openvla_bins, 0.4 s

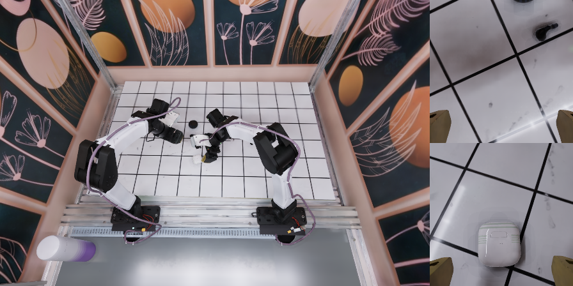R -63 45 996, -63 54 56, -31 -84 45, 71. L -204 -37 1006, 19 18 96, 89 37 -25, 75. Camera 947, -2 -49 -87

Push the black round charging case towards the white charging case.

147 125 123 125 147 148 197 151 108 150 124 125 128 208
